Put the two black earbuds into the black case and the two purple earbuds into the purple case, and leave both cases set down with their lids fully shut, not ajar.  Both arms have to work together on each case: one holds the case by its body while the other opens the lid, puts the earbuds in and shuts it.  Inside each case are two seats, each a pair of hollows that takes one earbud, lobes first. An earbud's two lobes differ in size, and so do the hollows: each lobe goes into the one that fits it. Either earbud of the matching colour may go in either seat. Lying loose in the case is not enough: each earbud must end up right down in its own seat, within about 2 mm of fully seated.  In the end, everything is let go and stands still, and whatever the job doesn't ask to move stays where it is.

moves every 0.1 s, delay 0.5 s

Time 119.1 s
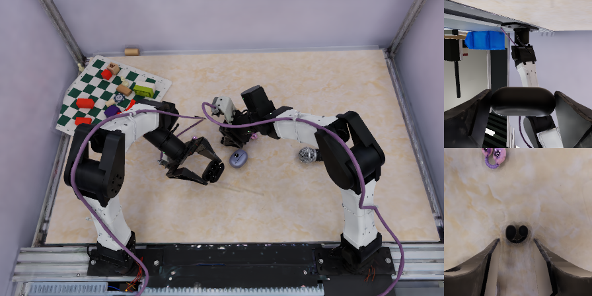C561 R493733385427565520529502596036 L485712345570558458549503587069

R497510499
R498510498
R498509498
R498507498
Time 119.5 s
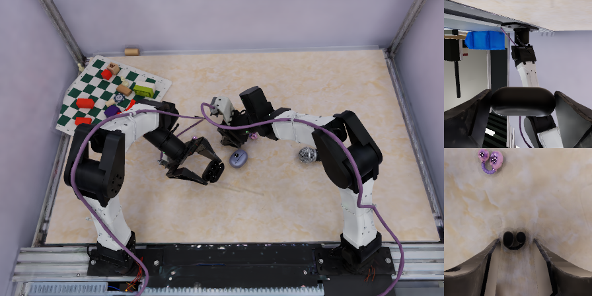C561 R492735386426564522529502596036 L485712345570558458549503587069

R498505499
R498505498
R498505498
R499505498
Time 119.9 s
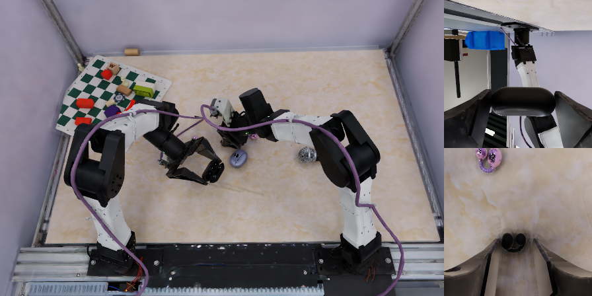C561 R491737386426564522530501596036 L485712345570558458549503587069

R499505498
R500505498
R501505498
R502505498
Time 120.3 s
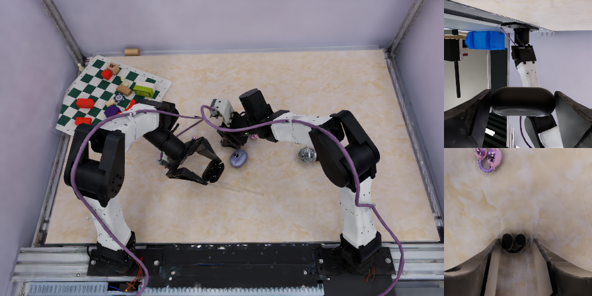C561 R491737387426563522530501595036 L485712345570558458549503587069

R502505498
R502505498
R502505498
R502504498
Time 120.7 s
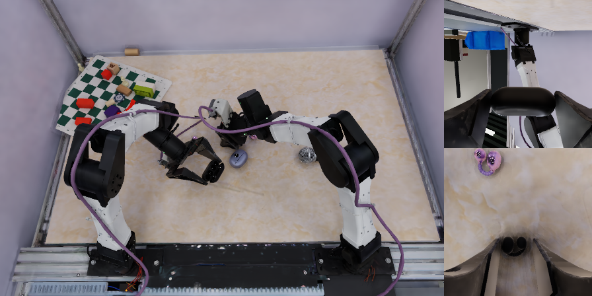C561 R490737387427564524531500595036 L485712345570558458549503587069

R502504498
R502504498
R502504498
R502504498499500499494
R502504498499500499494
R502504497499499499488
R502504496498499499488
R502504496498499499488
R502504496498499499488
R502504496498499499494
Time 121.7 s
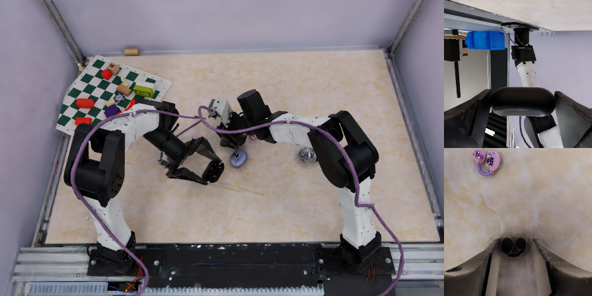C561 R490737387427563524531500595033 L485712345570558458549503587069

R502504496498499499494
R502498496498499499494
R502491496498499499504
R503476494497500498500
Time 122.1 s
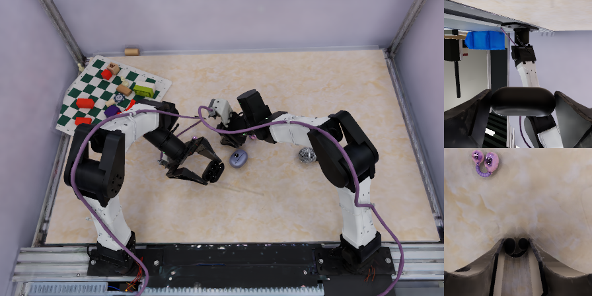C561 R490737387427563525531499595026 L485712345570558458549503587069

R504460492496500497500
R508443482493503492500
R510426474491505488500
R505426483496505493500
R503418481499506493500
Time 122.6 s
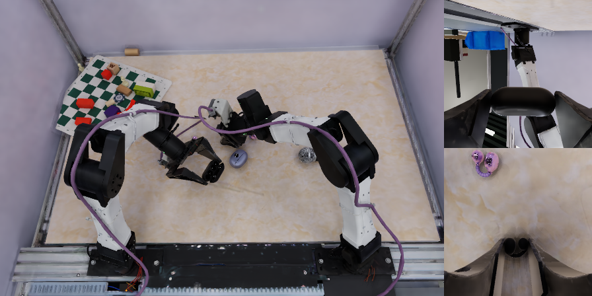C561 R490737387427564524531500595026 L485712345570558458549503587069

R507421475498508491500
R505423463497508488500
R501434471500506493500
R502434466501507493500
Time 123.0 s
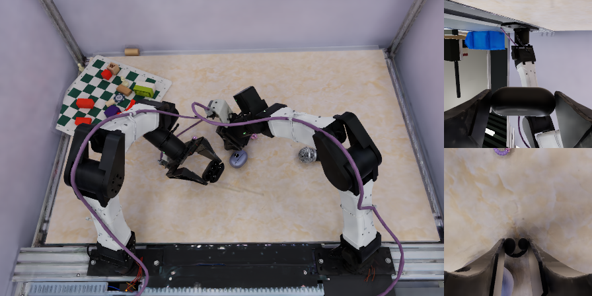C561 R493732380436575516533508594026 L485712345570558458549503587069

R502436461502508492500
R499431455503509491500
R497438466505507496500
R500444474506507498500
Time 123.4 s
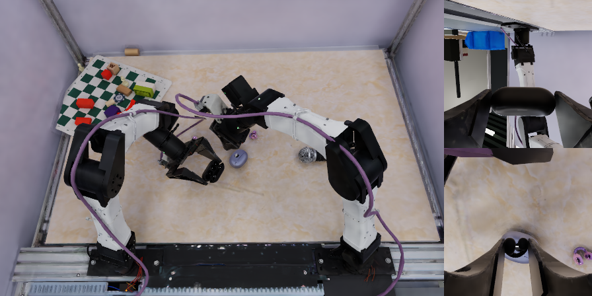C561 R493718371447584512537511592026 L485712345570558458549503587069

R501452482505507501500 L501500503
R498454482505506502500 L502500503
R495456483506505504500 L502500503
R496459488506504505500 L502500503
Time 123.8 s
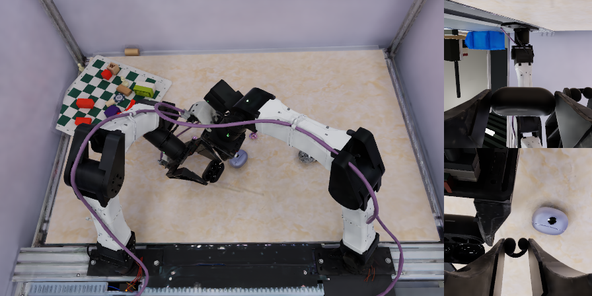C561 R492709357461591510541508591026 L484712345570558458549503587069

R498462495507505505500 L501499502
R496465502507504507500
R493470505507504508500
R490474507507503508500
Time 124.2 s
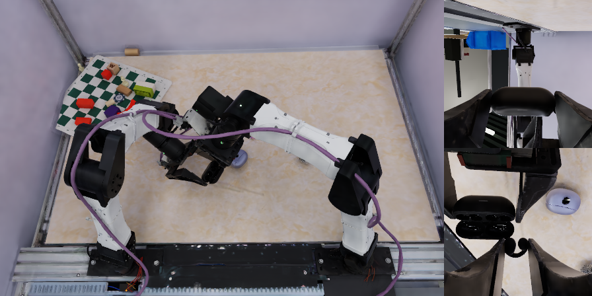C561 R492703349468594510544505589026 L484712345570558458550504587069

R488477507507503508500
R487479507507502508500
R487479508507502508500
R488479509507502508500
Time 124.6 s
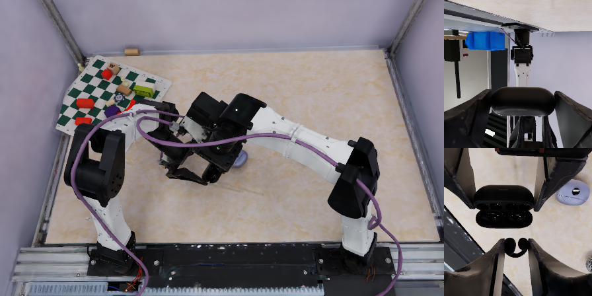C561 R492701345472595510546504589026 L485712345570558458549503587069

R489479510507502508500
R489478510507501509500
R488478509506501509500
R488478509506501509500
